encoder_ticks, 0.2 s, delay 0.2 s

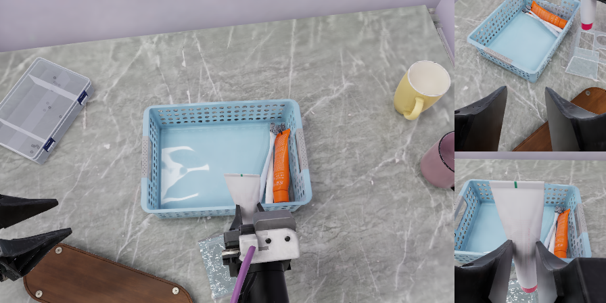R joints 69 85 45 20 70 18, 266 -35 199, 99 -3 -12, -2 -100 2, 25. L joints 17 71 52 -36 74 54, 285 228 223, 42 -88 -22, -90 -44 0, 44. Camera 134 15 743, 38 -6 -92, -14 -99 0
2836,3019,2559,2272,2842,2252,25,2239,2855,2636,1633,2892,2665,44

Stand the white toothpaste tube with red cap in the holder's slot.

2868,3059,2497,2585,2893,2071,0,2239,2855,2636,1633,2892,2665,45
